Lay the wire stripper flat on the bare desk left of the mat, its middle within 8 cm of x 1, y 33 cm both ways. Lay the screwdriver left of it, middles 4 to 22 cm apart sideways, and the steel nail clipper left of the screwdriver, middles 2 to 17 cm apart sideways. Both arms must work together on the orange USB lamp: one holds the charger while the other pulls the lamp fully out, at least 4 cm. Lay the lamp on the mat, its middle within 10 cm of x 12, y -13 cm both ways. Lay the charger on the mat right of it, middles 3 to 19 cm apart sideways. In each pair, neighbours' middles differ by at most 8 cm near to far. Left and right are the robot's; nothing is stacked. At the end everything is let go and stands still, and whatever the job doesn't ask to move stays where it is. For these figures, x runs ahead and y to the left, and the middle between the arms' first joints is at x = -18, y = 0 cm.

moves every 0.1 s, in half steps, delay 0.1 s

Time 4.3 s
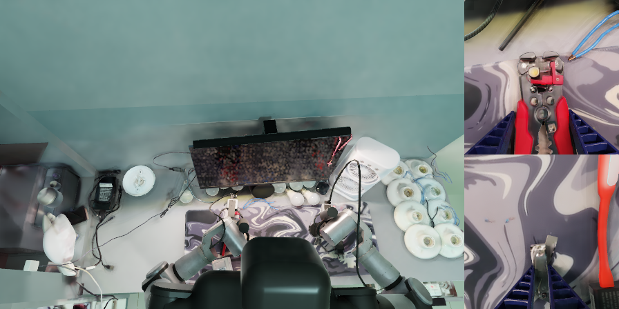C566 R588814298502599514599500487016e622734239 L498814310502593537600500494063e445754250

R499444503 L502442503
R499424503 L503420505
R500434507 L506428506
R500452504 L507448505e493488532
R500476500e516476512 L505474504e489490525
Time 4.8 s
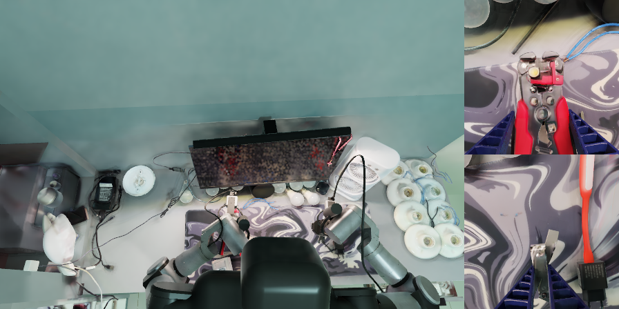C566 R588800298501599513599500487016e625730241 L498800310502593536600500495063e445753254

R501492502e512480509 L501488506
hold
hold
hold
hold
hold
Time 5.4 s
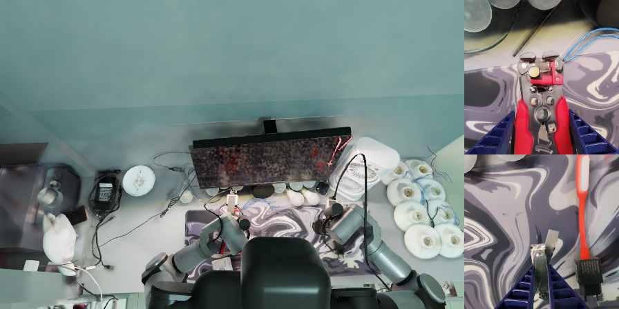C566 R589799298502599514599500487016e626728243 L498798311502593537600500494063e443751256

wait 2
R483498503 L484500496
R465498504 L470500492
R424500509500494500490 L432500482
R395500510500492500490e457524574 L404498475499498498490
R367500515501490502490e439524591 L379500466
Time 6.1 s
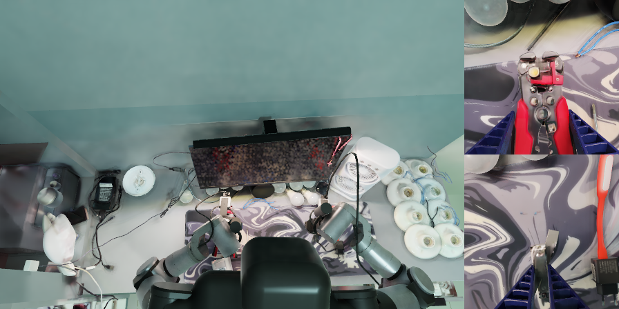C566 R575799299501599514599500488016e619732250 L485798307502593537600501494063e432748249

R364500517500488500490 L377498463502496499490e382444425
R358500515500488500490 L369500458e385424417
R361500516500490500490 L369498458500496500490
R371512513499492498490e405500579 L370500455
R383524513499494498490e411488570 L371500453501496502490
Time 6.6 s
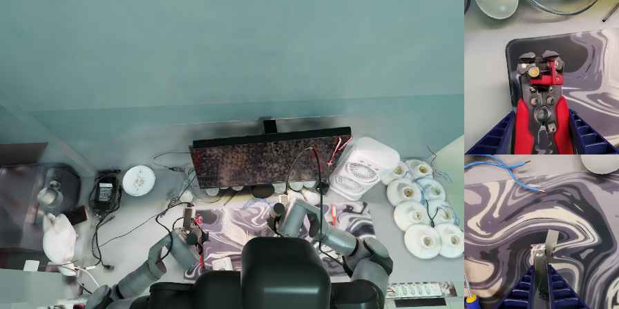C566 R539799303499599514600501496016e598739269 L453798297502593538600499497063e408731229

R419546512 L384516452
R444566507 L395532455
R478560501 L423554466e500470449
R492544498e492498507 L443568478e515508466
R502528499e503490510 L474558492
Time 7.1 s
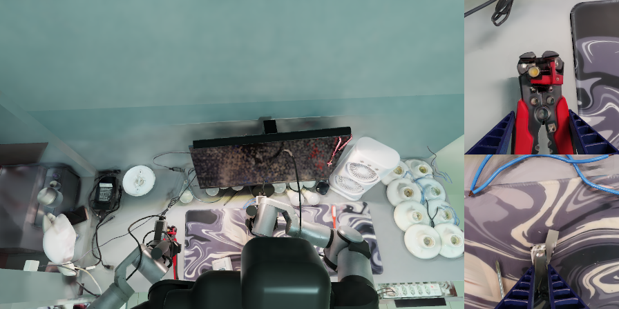C566 R526812305499599514600501499016e585739275 L432808288501592538600500497063e400714213

R505518501 L485544495
R503508501 L498524501
R503504501 L498514501
L499506503
L498504504
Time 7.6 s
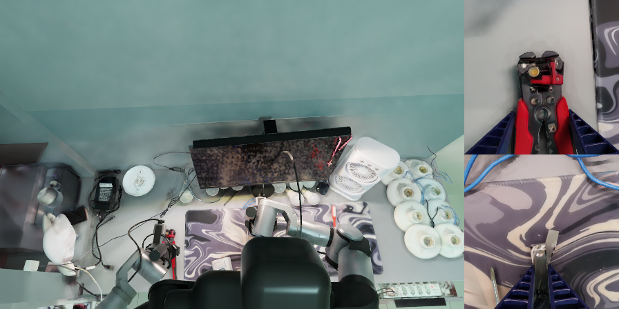C566 R526814305500599514600500499016e586738276 L430814287501593537600500498063e402718211

L498502504
hold
hold
hold
R499500498500500500540 L501500502500498500520
R499498498500500500540 L501498502500498500520
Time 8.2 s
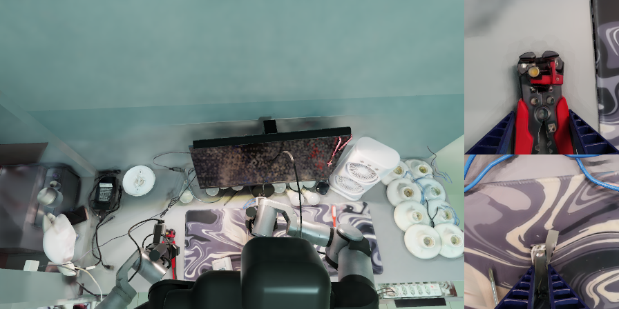C566 R527814305500599514600500498023e587738277 L430814287500593538600500498064e402717212

R499464498500500500537 L500466500500500500517
R500428500500500500516 L499436498
R537418497505500501500e550460522 L533424504490498499500
R577428485507500500500e590452508 L568428509479496500500
R615460475508498498500 L607452521477498500500
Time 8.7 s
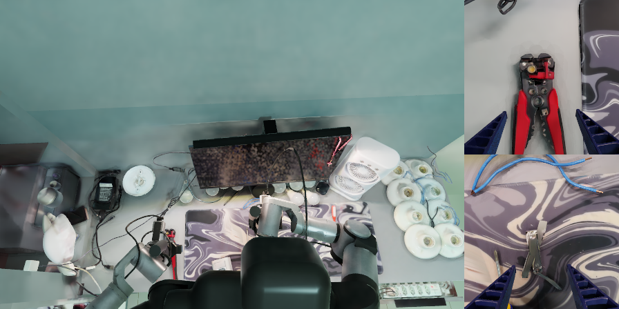C566 R535800303501599515600500498059e596732276 L436801288499595530600500501081e402718220

R625484469510500501500 L628484518471498498500
R637500462507502500500 L642498501475500496500
R633498462507500500500e624432414 L635498489478500499500
R634498464507500500500e612414407 L631500467481500499500
R636498463507500500500 L629498464486498499500e575534602
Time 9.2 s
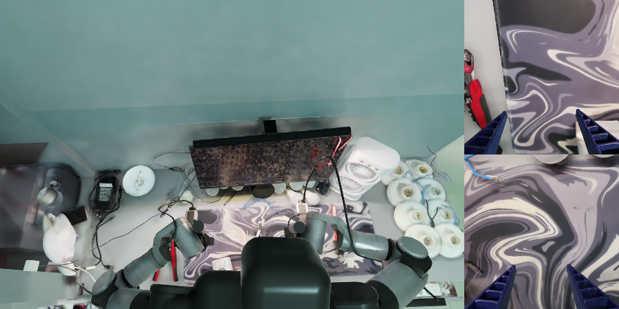C566 R569798295500597523600500498059e625716260 L469799286500600509600500504081e416737248

R637498462509502499500 L626500454487500501500e561500617
R637498462508502498500 L619500454488504503500
R621512462 L619502449489502502500
R607524470503502498500 L619502449489500502500
R572528481 L603516459491502501500e595502551
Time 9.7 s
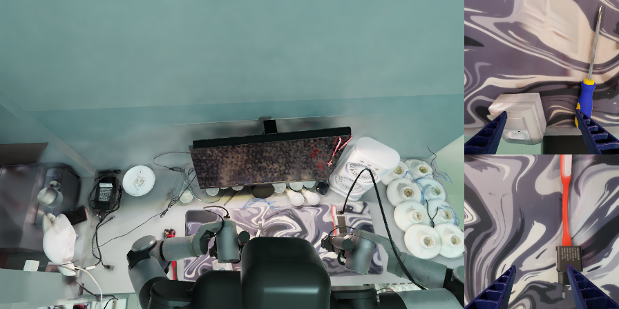C566 R600800288500595530600501497059e639691242 L501799273501600497600499507081e436742270

R543526482 L587532470494502501500e581504532
R515514494 L550534483
R506506499 L527526491
R501500502 L508514498e509490516
L503504498e503488517
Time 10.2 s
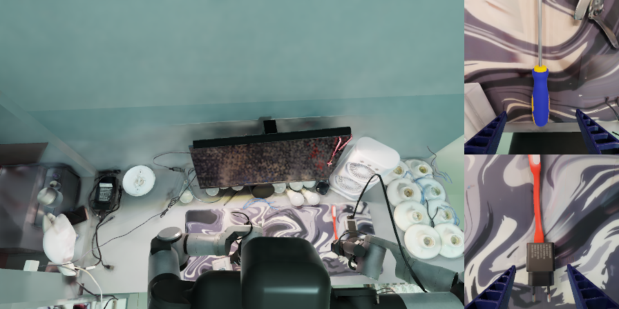C566 R606804286501596530600500496059e640687239 L515805269501600494600499506081e450743275

L495502503
L496502498
L497502499
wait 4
R500508500 L497508495500502500467
R499516498 L496514493500504500467
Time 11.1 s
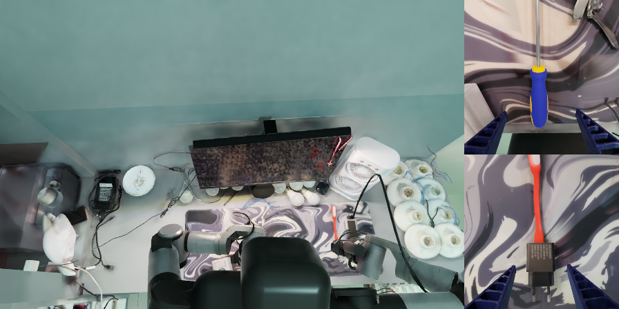C566 R606804286501595530600500496059e640688239 L514806269501600495600500506070e450741278

R499520498 L495518491500504500479e497484518
R500520496498498501500 L498518492e496478525
R499520498 L497516499
R500520500 L498518501
R499520503 L499518503
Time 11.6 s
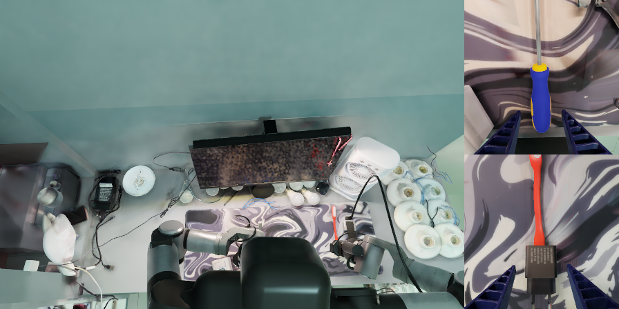C566 R606809286501596529600500497059e640692239 L514810268501600495600500504049e450739280

R499522503 L497520499e501488513
R499522503 L499520498e503486517
R501518502 L498516504
R501508502 L499508503
hold
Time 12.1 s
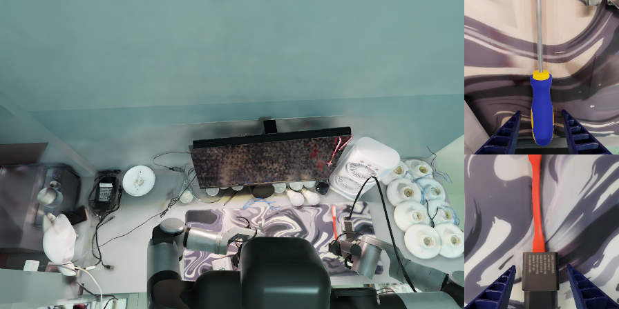C566 R606813287501596529600500497059e639696239 L514814267500600495600500504049e450737281

hold
hold
R500502500500500500460 L503500501500502500460
R500502500500500500460 L501500502500502500460
R497500499500500500460 L502500499500500500465
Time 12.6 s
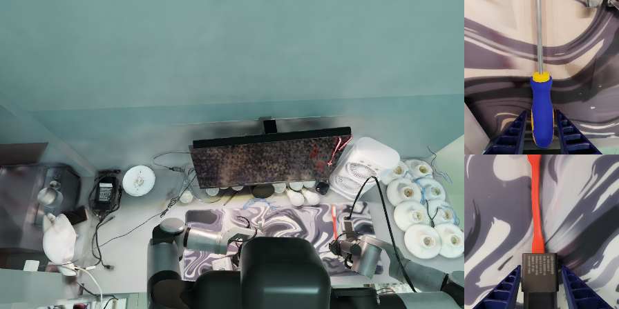C566 R606813287501596529600500497042e639697239 L514814268500600495600500503029e450737281

R497500499500500500464 L502500499500500500478
R499500498500500500464 L502500499500500500478
R497500499500500500464 L500500500500500500478
R499494498 L500488500
R499490498 L500474500
R503486501 L501444502
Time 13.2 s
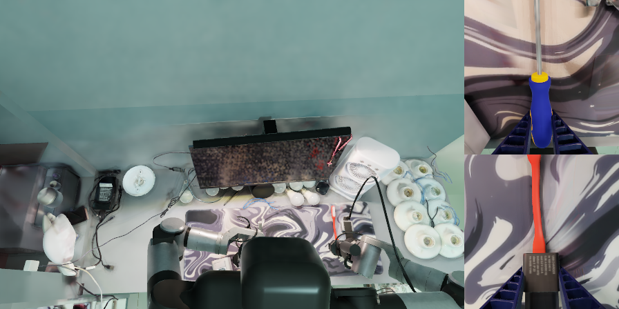C566 R605812286501596529600500497037e639696239 L514812267500600494600500503024e450736283

R501484502 L501424502
R501488502 L504434502e506458538
R501494502 L502452503e507454540
R503498501 L499476505
R504498502 L501492502
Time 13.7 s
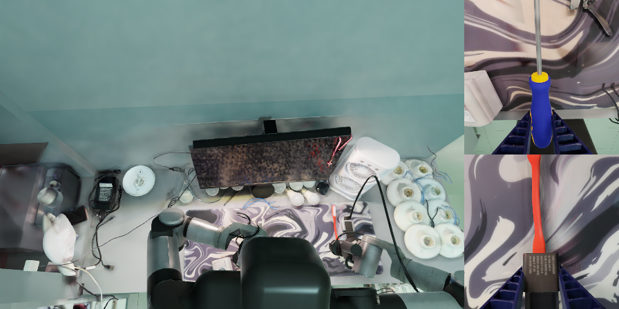C566 R605810286501596529600500497037e640694239 L514798268500600495600500503024e450730288

hold
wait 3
R500500496500494500490 L485500502
R498500489500490500490 L469500506
R497500474500478500490 L433500511
R493502465500466500490 L405500516e402456495
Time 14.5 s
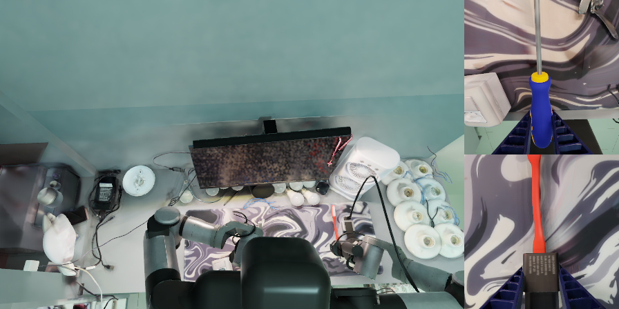C566 R605810285498595530600500506037e640692239 L507798269500600495600500503024e442726287

R493502467497456499490 L384500519e380446480
R490502476497450499490 L376500521
R491500496500450500490 L372500514
R491502505500450500490 L373500512
R486500520500448500490 L371500505
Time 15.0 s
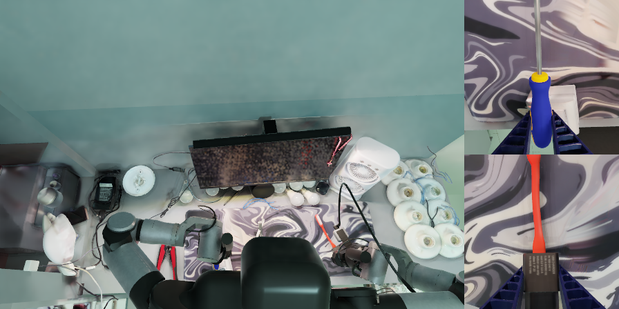C566 R602810281485596526587500549037e640688240 L475798274500600495600500503024e414711277

R483500526500448500490 L369500502500500500490e410426409
R474500538501448502490 L370500492e426422404
R470502540500448500490 L371500485
R463500547502446499490 L372500475
R457500550502446499490 L369502470
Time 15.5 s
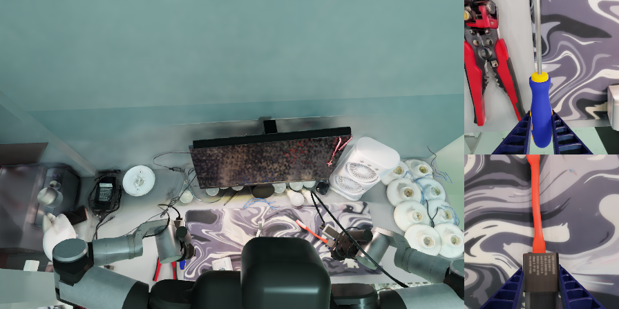C566 R596810288476596516557500582037e639691246 L446798273501600496600499502024e396691258

R449500555500448500490 L370504460
R443502557500448500490 L369504458
R451510547500460500490e477550541 L383522462
R465518535500472500490e479546528 L395538471
R484516516500488500490 L427554482
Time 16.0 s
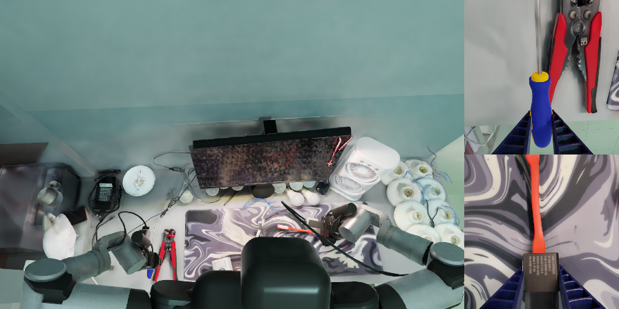C566 R583811301471596504514500599037e634700258 L414802265502600496600499502024e394676245

R497512506 L447564492
R501506502 L476556495
R499504498 L485540495
R498502497 L495524496
R498502497 L498516497
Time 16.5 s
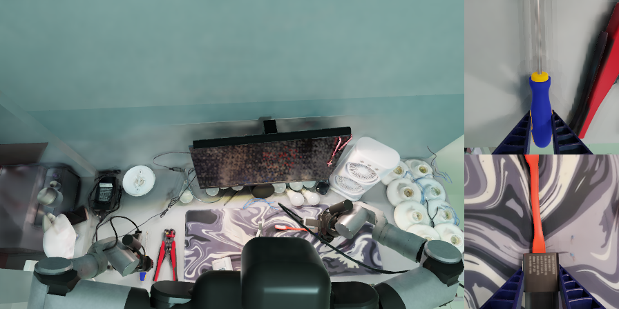C566 R582812302471596504514500599037e633703259 L408813264501600495600499503024e393682247

R498502497 L496508498
R498502497 L496504498
L495502496
L498502497
L498502497
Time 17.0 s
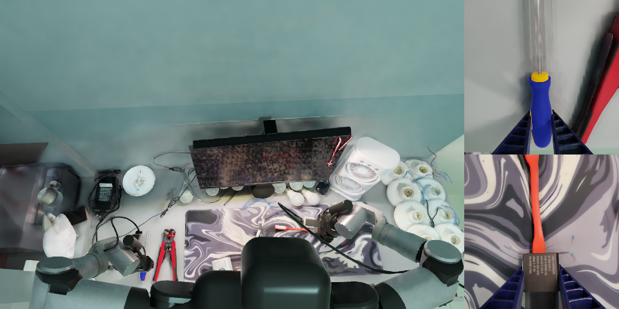C566 R582813302471596504514500599037e633703259 L407814264501600495600500503024e393684247

L498500497
L498500497
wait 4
L500500500500502500522
L500500500500502500522
L500468500500500500518
L500436500
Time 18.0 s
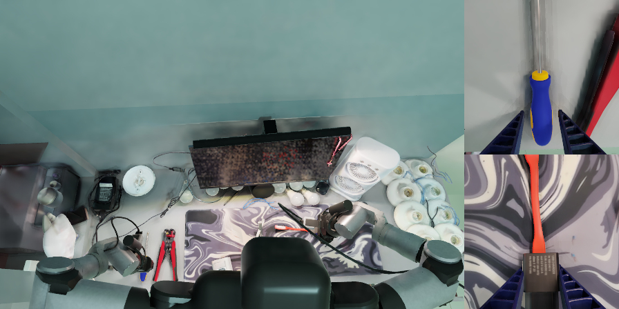C566 R582813302471596504514500599037e633703259 L407812263500600494600500503044e393682246

L532424516
L567426528
L606456543506504499500
L622484547508504498500
L638498547506506494500
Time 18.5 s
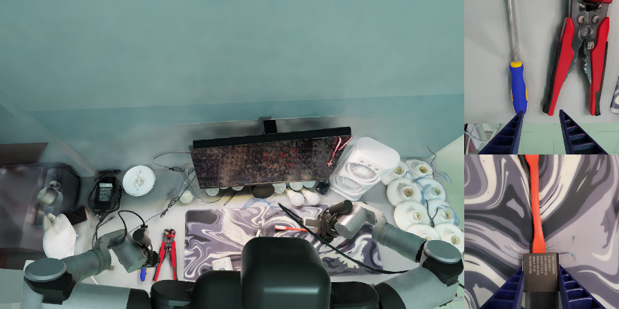C566 R582813302471596504514500599037e633703259 L424799269499600496600501503044e395679248

L630498549506504499500
L633498550506504499500
L633496550505504497500e533612564
L631496551507504496500e548614567
L630498549507502496500
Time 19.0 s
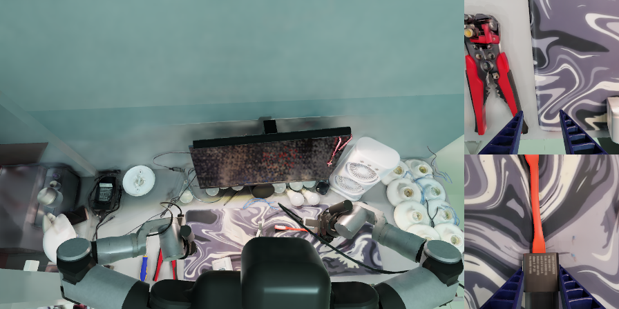C566 R582813302471596504514500599037e633703259 L456799280500600500600500502044e402702264

L626498549506502499500
L625496552507502500500
L626498549506502499500
L625498548504502500500e614556561
L623500549505502501500e620542555
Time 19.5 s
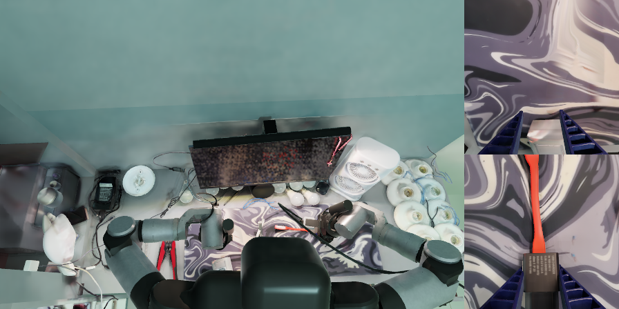C566 R582813302471596504514500599037e633703259 L485799290500600504600500500044e422720281

L626498549506500499500
L623500549
L622502547505500501500
L602520540
L582536533
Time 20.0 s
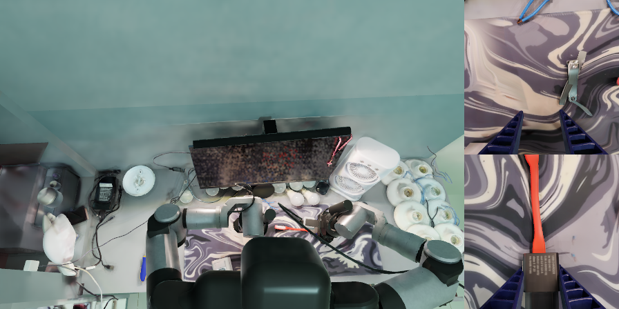C566 R582813302471596504514500599037e633703259 L520800302500600508600500499044e453726291

L547536521
L528526512e530494503
L511514507e510490506
L505504504
hold
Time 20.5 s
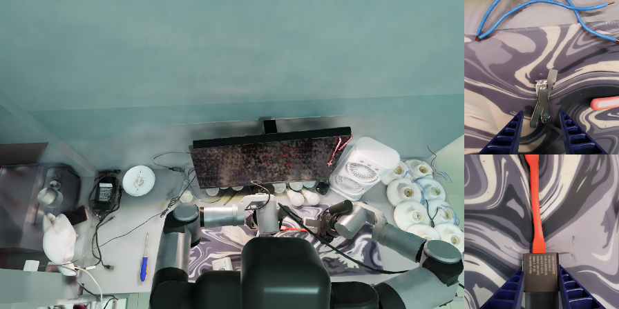C566 R582813302471596504514500599037e633703259 L526807305499600509600501500044e464727291

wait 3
L504506500502502499500
L505514501502504499500
L504520500
L502514499
L500514500
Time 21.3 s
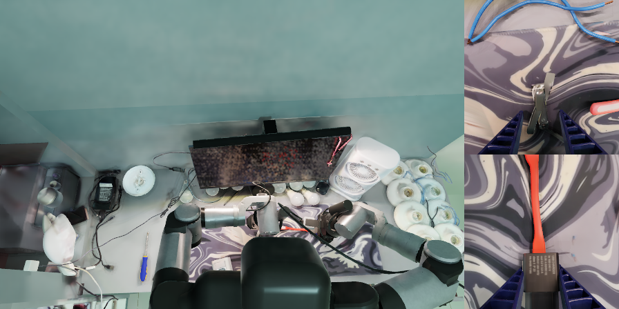C566 R582813302471596504514500599037e633703259 L527809305500600509600500498044e464727291

L501516502
L499522498
L499522498
L499518498
L500508500e502494503
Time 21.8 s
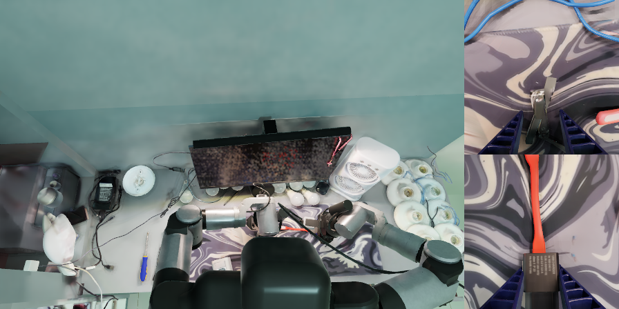C566 R582813302471596504514500599037e633703259 L527813305500600509600500498044e465728290

Le501492506
hold
hold
hold
hold
L498500501500500500460
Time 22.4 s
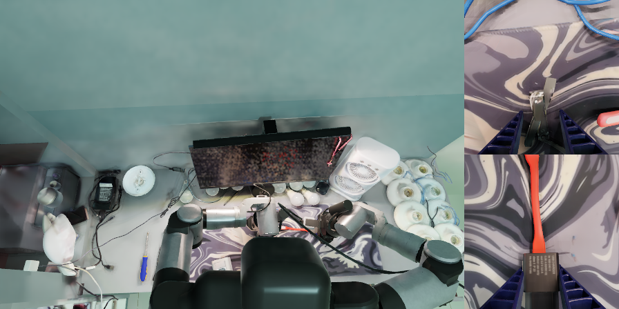C566 R582813302471596504514500599037e633703259 L527814305500600509600500498044e465728291

L500500500500500500460
L500500500500502500471
L500500500500502500486
L500500500500500500486
L500500500500500500486
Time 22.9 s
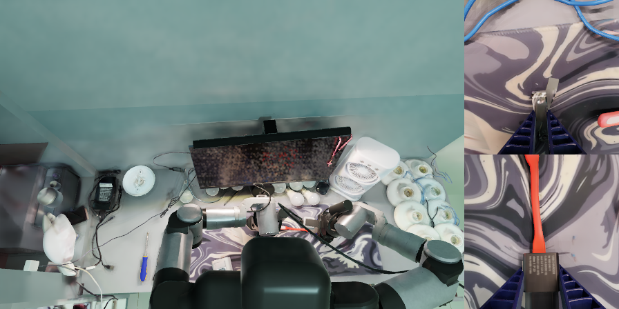C566 R582813302471596504514500599037e633703259 L527814305500600509600500498015e465727291

L500488500
L500474500
L503444501
L503422501
L504432502
L504452502
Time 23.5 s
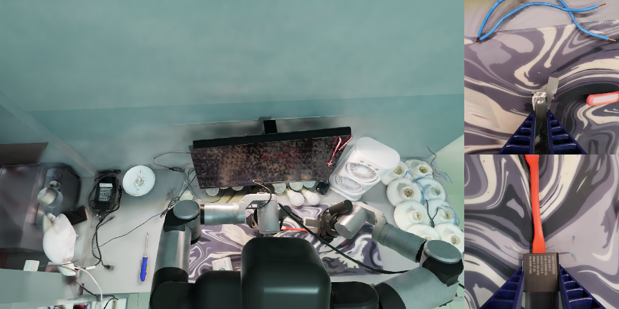C566 R582813302471596504514500599037e633703259 L527803305500600509600500498015e464724293

L503476501
L504490502
L500498500
hold
L484498496
L470498492
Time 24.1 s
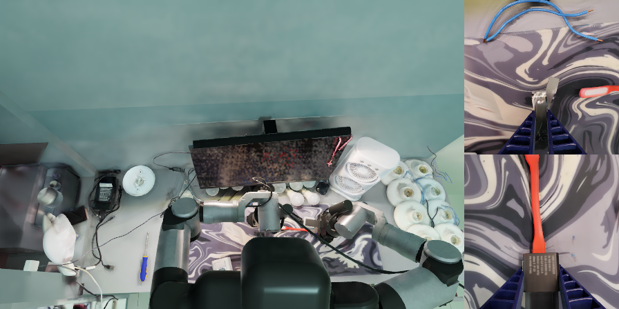C566 R582813302471596504514500599037e633703259 L526798305500600509600500498015e460721294

L433502481
L405502472
L380502465
L376500461
L373502461
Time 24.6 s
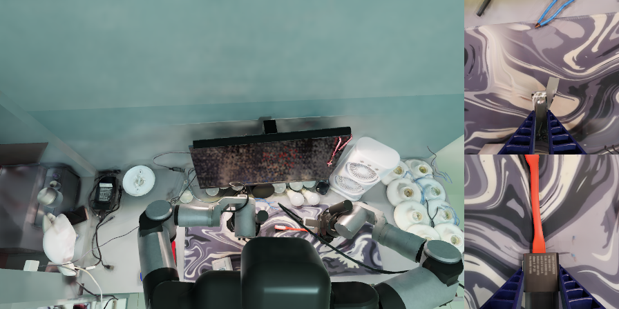C566 R582813302471596504514500599037e633703259 L501798299500600510600500498015e438719290

L374502458
L374500458497504499490
L373500461
L374500462
L374500462e408438401
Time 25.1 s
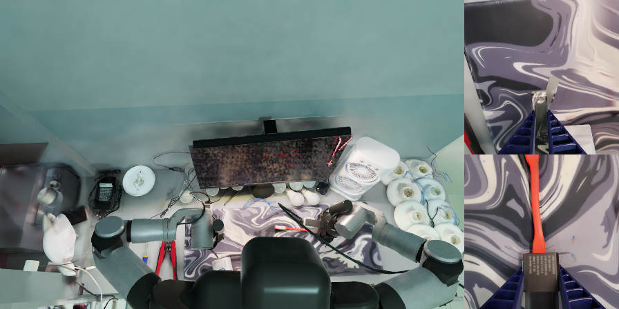C566 R582813302471596504514500599037e633703259 L471798291500600509600500497015e411709276

L373500461e422428397
L373500461
L372500463
L371500462
L366502460
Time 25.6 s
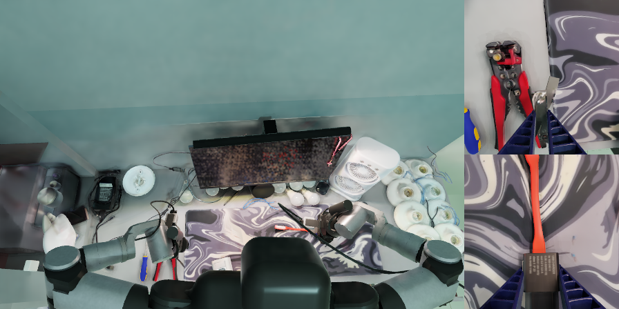C566 R582813302471596504514500599037e633703259 L436798282501600509600499495015e395686252

L364504461499500503490
L364504461
L366504460
L376518466
L388534470
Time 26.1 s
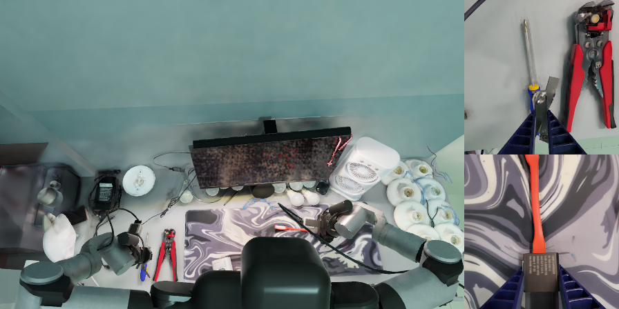C566 R582813302471596504514500599037e633703259 L404799273501600509600499494015e394671243

L421554476
L449566484
L478556490
L487540494
L496526498
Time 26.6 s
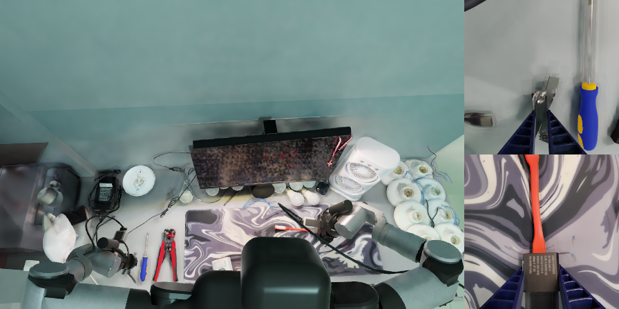C566 R582813302471596504514500599037e633703259 L392812270500600509600500496015e393679244

L498518497
L498508497
L499504498
L499502498
hold
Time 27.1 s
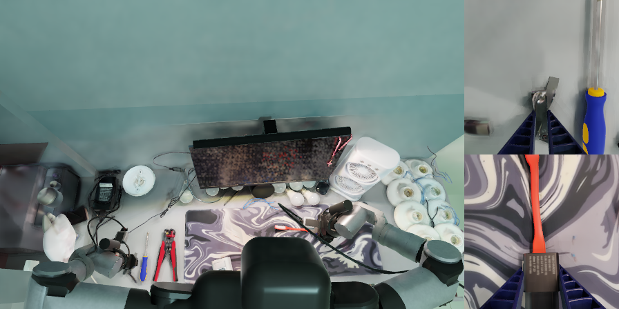C566 R582813302471596504514500599037e633703259 L392814270500600509600500496015e393681244

L501500497500502500527
L501500497500502500527
L501468497500500500521
L501434497
L534422510502510496500
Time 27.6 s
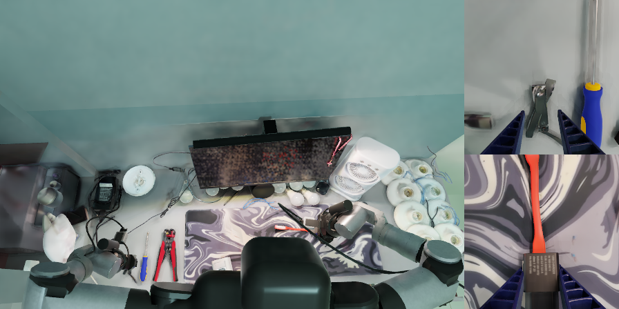C566 R582813302471596504514500599037e633703259 L392810269500600509600500496040e393678243

L575428521507522492500
L614458529511532487500
L632486532513538486500
L645498534512540484500
L642498533512538484500
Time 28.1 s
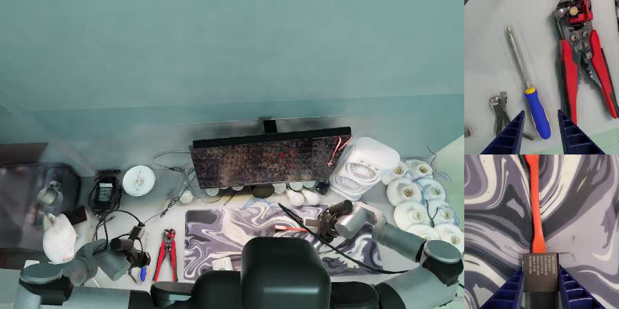C566 R582813302471596504514500599037e633703259 L414799275511598514596494472040e395670243

L639496532513538483500
L639496532514540485500
L637496533513540486500
L640496534512538484500
L636496534514538485500e503590526
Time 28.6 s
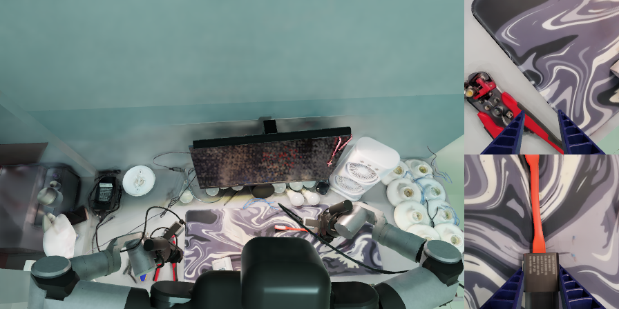C566 R582813302471596504514500599037e633703259 L452799283531594517577486437040e394685249

L636496534514540485500e510596529
L635496530512538484500
L633496534513536486500
L631496535513538486500
L631498535513538486500
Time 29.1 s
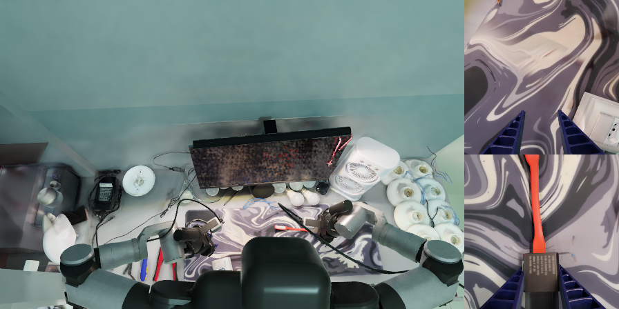C566 R582813302471596504514500599037e633703259 L488799291549586513547486413040e401707260

L630498536514536487500e565578560
L630500533514538487500e574572556
L631498535513536486500
L628498537513536486500
L629500534513536486500
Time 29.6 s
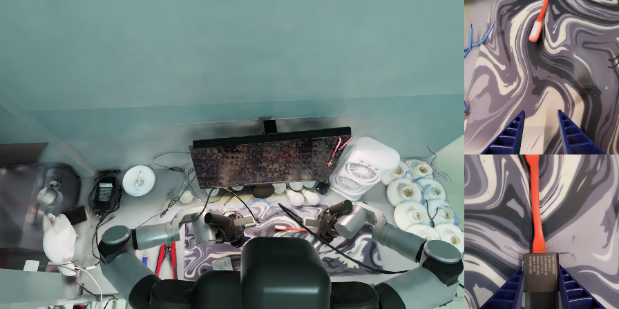C566 R582813302471596504514500599037e633703259 L522798298562578502513493401040e420724275

L628502537514536487500
L611518532509528492500
L592532530506518494500e594534519
L555536519503506498500e563532501
L529528513
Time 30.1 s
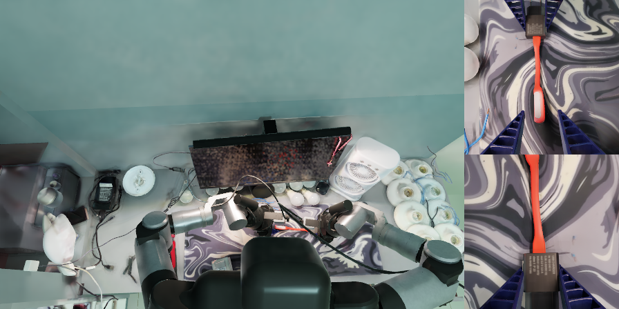C566 R582813302471596504514500599037e633703259 L548803304568573494490500400040e441730285

L508516507
L503506501
hold
hold
L502508499
L502516496500496500500
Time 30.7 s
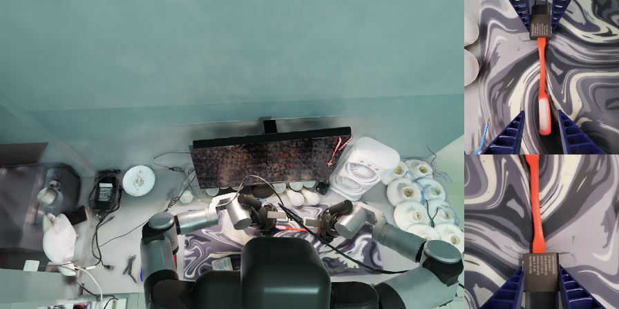C566 R582813302471596504514500599037e633703259 L549805305568573494491500400040e445732285

L503520494
L502516492500496500500
L503516498
L508516498
L509518499
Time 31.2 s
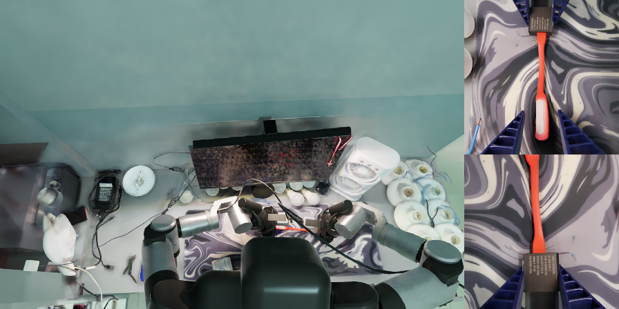C566 R582813302471596504514500599037e633703259 L550809304568573497494501400040e446734283

L506518499
L506520499
L506516499
L502508499
hold
